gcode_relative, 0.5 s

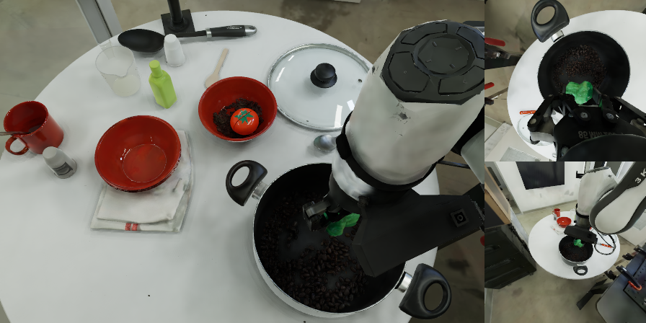R 454 116 136, -2 1 -100, 89 45 -1, 63. Camera 580 302 667, 5 -46 -89, -100 -7 -2

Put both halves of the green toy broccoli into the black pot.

G91 G1 X-1.0 Y1.0 Z-40.5 A0.0 B0.0 C0.2 S23.1
